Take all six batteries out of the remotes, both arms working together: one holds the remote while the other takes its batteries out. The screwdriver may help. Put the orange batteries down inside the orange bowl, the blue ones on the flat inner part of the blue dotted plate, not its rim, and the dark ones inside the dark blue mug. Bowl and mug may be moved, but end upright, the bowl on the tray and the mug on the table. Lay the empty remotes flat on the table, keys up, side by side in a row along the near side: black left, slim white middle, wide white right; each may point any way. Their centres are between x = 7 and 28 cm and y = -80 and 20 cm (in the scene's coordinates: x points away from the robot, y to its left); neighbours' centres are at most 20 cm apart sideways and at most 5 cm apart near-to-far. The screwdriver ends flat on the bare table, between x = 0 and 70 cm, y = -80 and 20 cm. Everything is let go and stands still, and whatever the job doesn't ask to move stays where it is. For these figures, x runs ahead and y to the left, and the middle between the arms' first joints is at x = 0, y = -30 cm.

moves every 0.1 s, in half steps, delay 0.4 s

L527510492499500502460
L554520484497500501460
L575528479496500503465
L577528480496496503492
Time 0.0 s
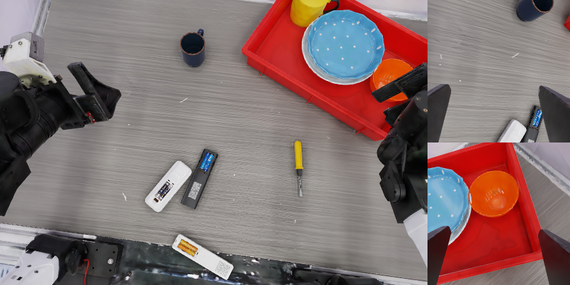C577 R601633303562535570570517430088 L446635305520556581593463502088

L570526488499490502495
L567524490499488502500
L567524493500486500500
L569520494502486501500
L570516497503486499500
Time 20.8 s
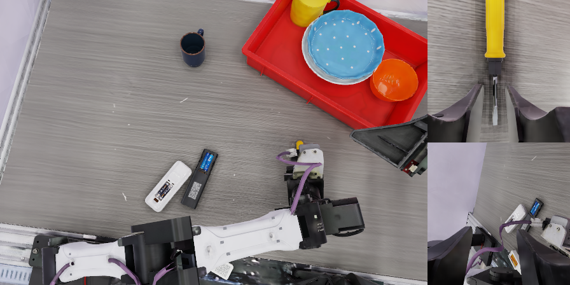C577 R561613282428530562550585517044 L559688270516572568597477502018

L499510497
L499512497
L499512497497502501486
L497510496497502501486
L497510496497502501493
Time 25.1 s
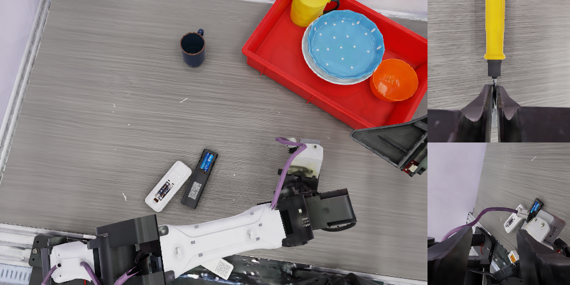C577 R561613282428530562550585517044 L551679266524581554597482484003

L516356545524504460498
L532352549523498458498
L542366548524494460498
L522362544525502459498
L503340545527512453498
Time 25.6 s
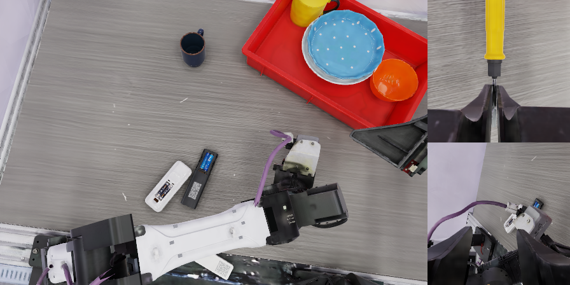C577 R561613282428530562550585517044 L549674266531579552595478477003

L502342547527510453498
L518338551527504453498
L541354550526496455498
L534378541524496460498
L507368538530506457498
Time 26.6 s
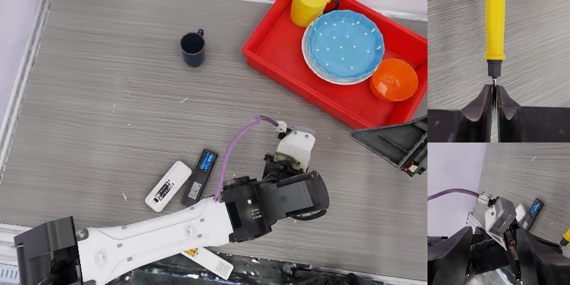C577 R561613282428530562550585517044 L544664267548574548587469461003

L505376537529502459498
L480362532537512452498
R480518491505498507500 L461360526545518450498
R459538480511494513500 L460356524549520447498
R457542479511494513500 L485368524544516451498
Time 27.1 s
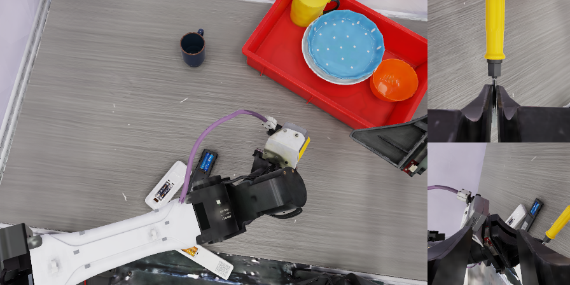C577 R561613282428530562550585517044 L541656268558566548580464452003

R447544476512490516500 L489384521544516453498
R453530486515490515500 L487394520542514457498
R451538485514490517500 L480400516541512458498
R464526487509492514500 L491396520534506462498
R471516491509492512500 L508392523529502463498
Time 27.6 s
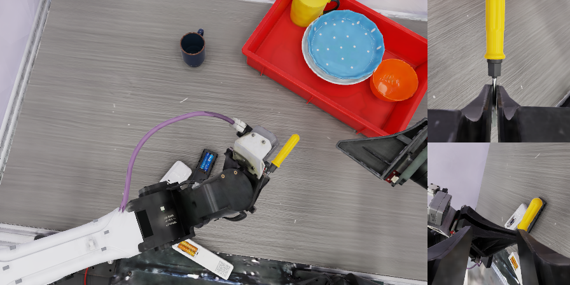C577 R557618279427526563547586520044 L530648268572551547568463437003

R474514493510494510500 L518400526523498467498
R472524489509492509500 L514414524518494471498
R473526487505494507500 L512420525515492472498
R478520490505494507500 L509422525514492474498
R482518490503496506500 L508426523513492475498
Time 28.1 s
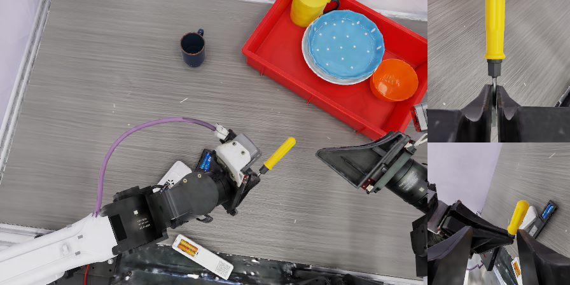C577 R550623277423516562540587527044 L525645267580540545558466426003

R482522490503498506500 L507438520511494479498
R482524490 L509456514508494486498
R484524491500498504500 L506476510505496491498
R490518497 L503490506
R496518500 L504494502
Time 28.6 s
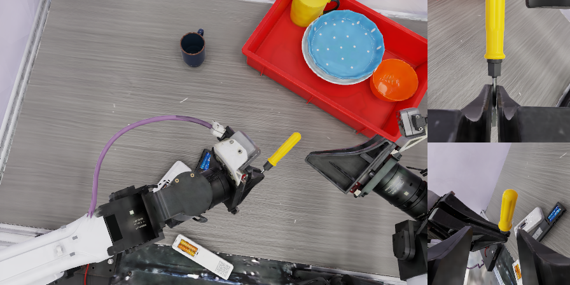C577 R546626276420510560535588532044 L526639268583532546556465425003

R497518501
R496522500
R496524498
R496524498
R498522499
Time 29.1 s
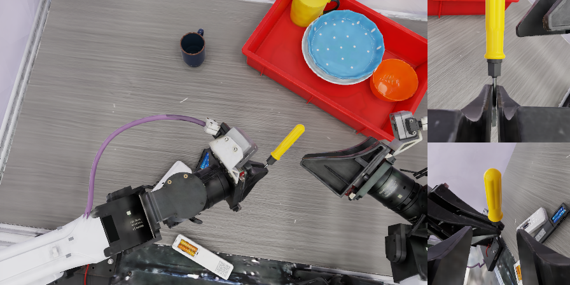C577 R544626275419507558533587535044 L527635270583526549555464425003

R499512502
R499506502
hold
L501506498
L501506498
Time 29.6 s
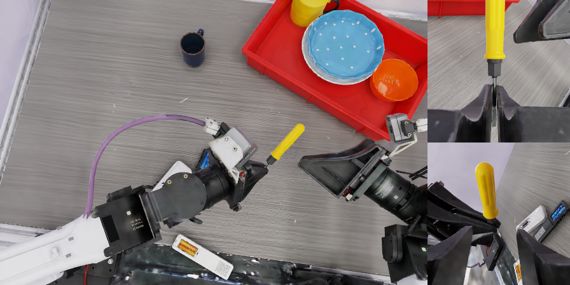C577 R544628274419508559533588534044 L527635270583525549556464425003

L501506498
L501506498
L501506498
L501508498
L501508498
L501506498
L501506498
hold
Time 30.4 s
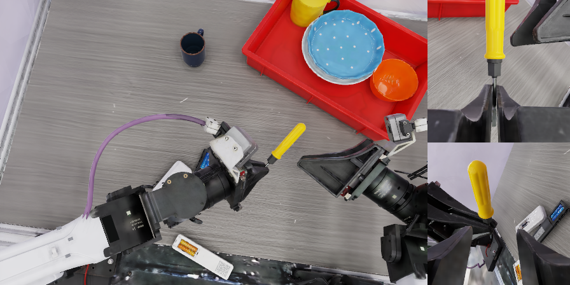C577 R544629274420508559533588533044 L527634270583525549555464425003

hold
hold
hold
hold
R481496510507494504500
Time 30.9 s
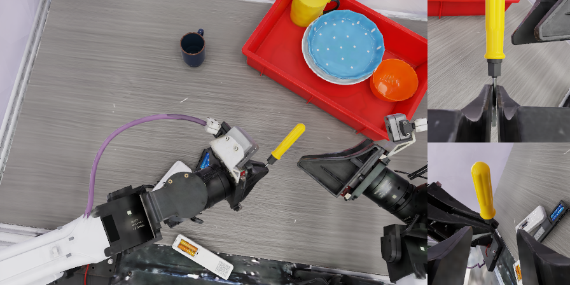C577 R544629274420508559533588533044 L527635270583526549556464425003

R467494519513490509500
R466492520514490508500
R472486523516494509500
R477476522519498508500
R476470519523496508500
R479478518517498507500
R487482516513500505500
R489482512512502504500
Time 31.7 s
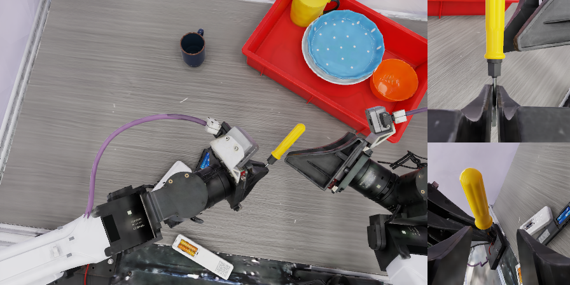C577 R538631277415504553527589537044 L527635270583526549556464425003

R491484513508502502500
R490488515505504503500
R488488518
R491486516504504502500
R497484514504504500500
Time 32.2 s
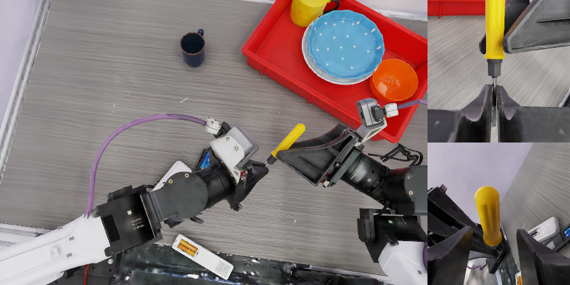C577 R534629279413497550523587544044 L527635270583526549556464425003

R502482513506506501500
R502480513506504501500
R503480511506504501500
R501482510506504501500
R501482510506504501500
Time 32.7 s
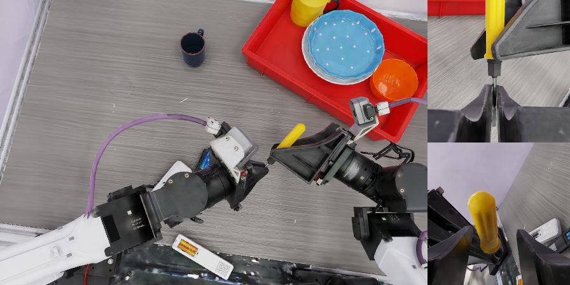C577 R532630280413497550522587543044 L527635270583526549556464425003

R502482508506502501500
R502484505
R501490503
hold
hold
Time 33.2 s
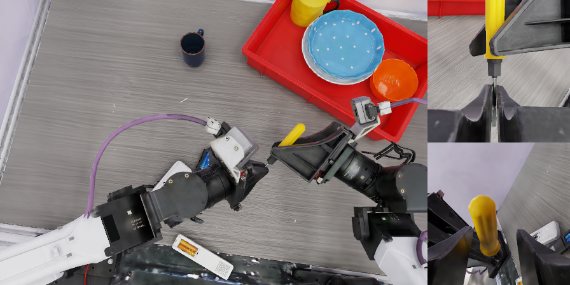C577 R532629280414497551523587543044 L527635270583526549556464425003

hold
hold
R500502500498500499460
R500502500498500499460
R500502500498500499468
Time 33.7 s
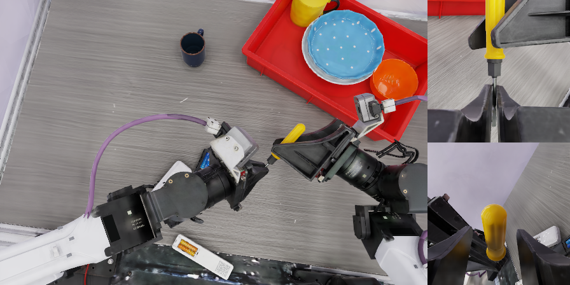C577 R532627281414495551522586546044 L527635270583526549556464425003

R500500500498500499486
R499502497498500499486
R499502497498500499486
hold
hold
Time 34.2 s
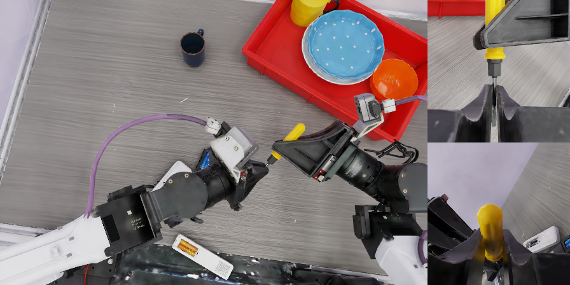C577 R532628281414495552523586546015 L527635270583526549556464425003

hold
hold
hold
hold
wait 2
L500502500499500502534
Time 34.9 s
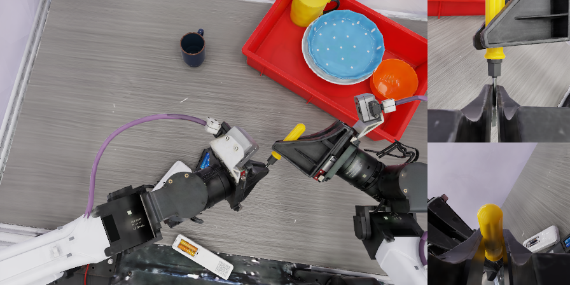C577 R532628281415496552523586545015 L527635270583526549555464425003

L499502502500500500534
L499502502500500500528
L500500500
hold
hold
hold
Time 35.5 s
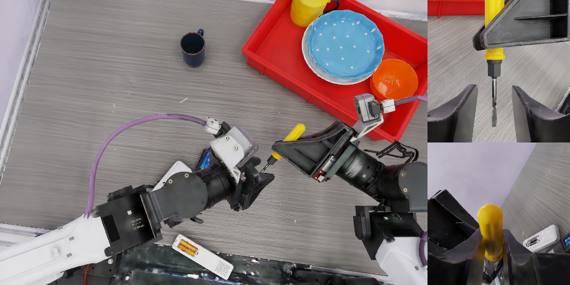C577 R532628281415497552523587544015 L527635270583526549555464425035

L475492487
L452484472
L429476459
L418460454
R511502501508506489490 L428486452507514499500
R520506504515512476490 L439530449509528505500
R529510505521518466490 L449570447512540511500
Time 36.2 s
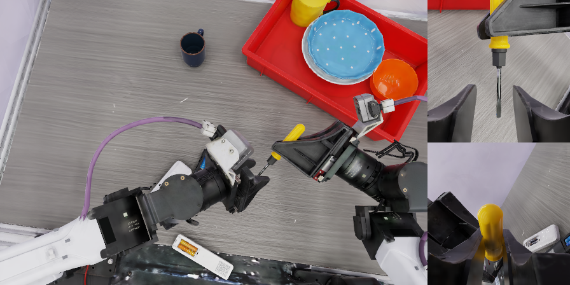C577 R532628281415497552523587544015 L524636269583527549556464425036

R537514511524524460490 L455576444515548510500
R542520518523528458490 L461554445521552502500
R547526523521530457490 L465534443523556494500
R548528521519530456490 L468528442524558493527
R549526522519532456490 L466532441524560493527
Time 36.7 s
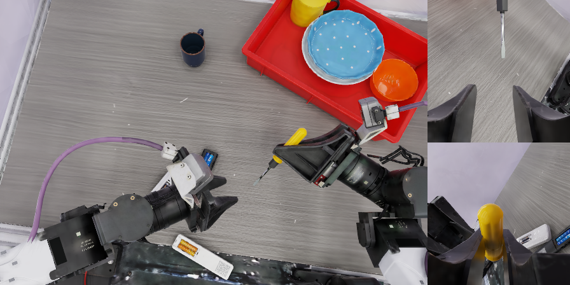C577 R533627279416499554531580551015 L510640259587528541548467419036

R550522520522532455490 L465534438526560494520
R550520520522532455490 L464538435526560494500
R550520518523530453490 L463540434526562494500
R550520518521530452490 L462540436524562493500
R549522515520530454490 L459544437523562494500
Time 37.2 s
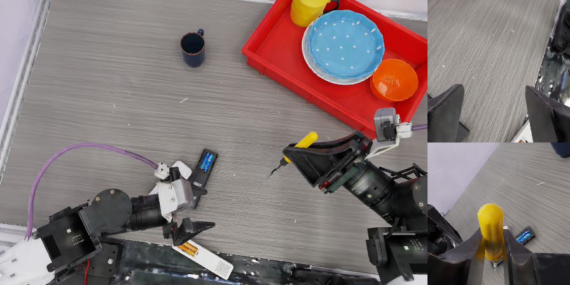C577 R539629280425508566555562556015 L501653251594529517524476406062

R547524514520528454490 L458546434523562494500
R536522513515522465490 L471532448518548496500
R535528510511520467490 L470536450514544499500
R534534509507520470490 L468538453512540499500
R533538506507520470490 L466544454508538502500
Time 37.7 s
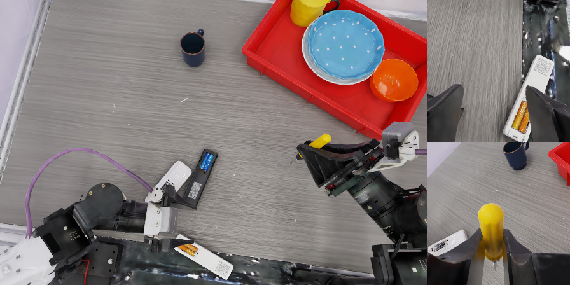C577 R546629281439513579576537553015 L494664242595529490493487401062

R525536504503516477490 L469536461503530504500
R522534505502514479490 L473530465501528503500
R522532505499512481490 L474524468499524502500
R522530505501512482490 L476526469499522502500
R519530503500510484490 L478520470499520502500
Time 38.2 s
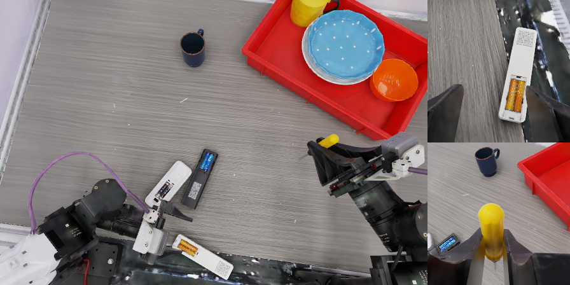C577 R551629282450512586586517548015 L489670235591530472471497404062

R517530502499510486490 L479518471497520501500
R515528501499508486490 L478518470496518503500
R515526501500508487490 L479518472494516503500
R515526501500508487490 L480514473495516502500
R512526502497506489490 L483510477492512502500
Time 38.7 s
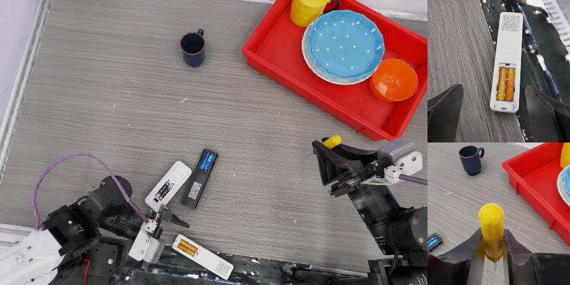C577 R553630282456513589590508544015 L486674232588532464461502408062

R510522503498506492490 L486506479492510502500
R510520503497504494490 L489500483491508500500
R508520502496504495490 L491498484491506500500
R506520501496502495490 L491496484490506501500
R506518501496502495490 L492496485488506501500
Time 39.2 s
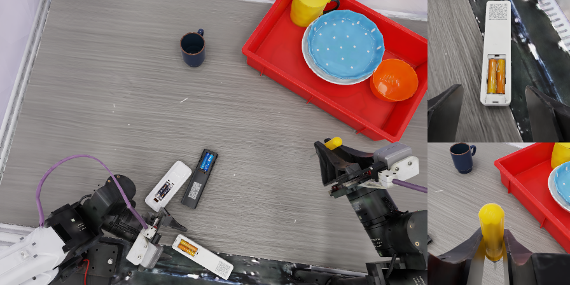C577 R554631282459513590591503541015 L484677230585534459455503411062

R504514500 L493496487490504501500
R504510502 L498494492494502499500
R502506501 L500496496
R502504501 L500496500
hold
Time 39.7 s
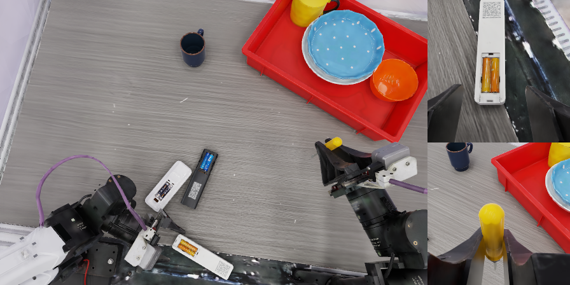C577 R555632282460514591592501540015 L483678229584534457453502412062

hold
hold
hold
hold
hold
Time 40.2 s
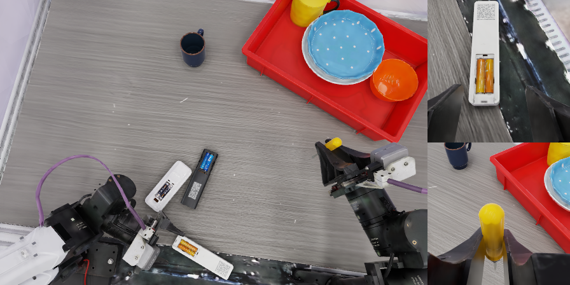C577 R555632282460514591592500540015 L483677228583533455452499412062

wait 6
L510516503
L520532504
L527546505
L526554503
L522540505506498497500
L523524512511498492500
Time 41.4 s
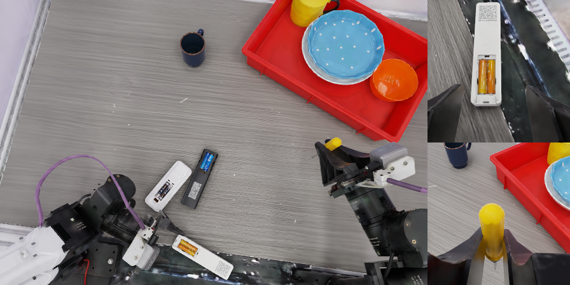C577 R555633282460515591592500540015 L484677229584532456453501412062

L517514511511498492500
L511514506509498496500
L505514503506500497500
L501518498
L499516497
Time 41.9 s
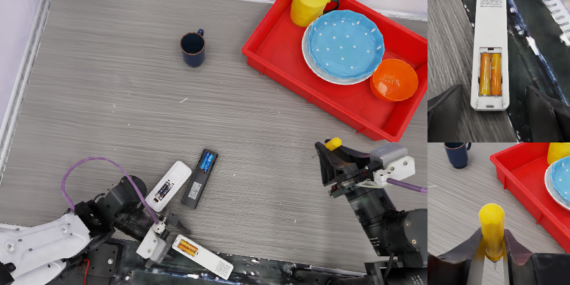C577 R555633282460515591592500540015 L486686229583532454453496412062

L500510496
L497510494504500502460
L498510492503500504460
L495510493501500503470
L497510494501498503487
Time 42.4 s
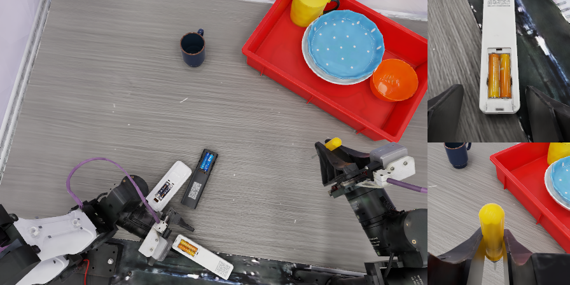C577 R555633282460515591592500540015 L488687230584531455453500412062

L496510495500498504487
L496510495500498504487
L496510495499498506490
L495510497499498506490
L495510497499498506490
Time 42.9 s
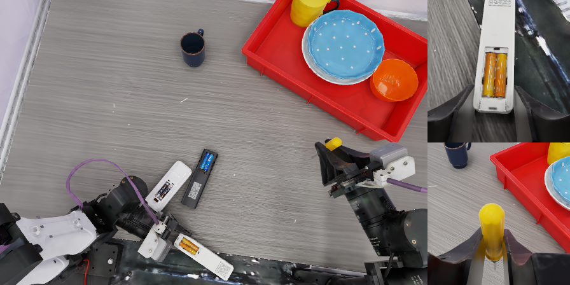C577 R555633282460515591592500540015 L488687230584531456453502412035

L494510499497498505490
L492490498494498499490
L493468496492500493490
L496450503489498487490
L504430509486500479490
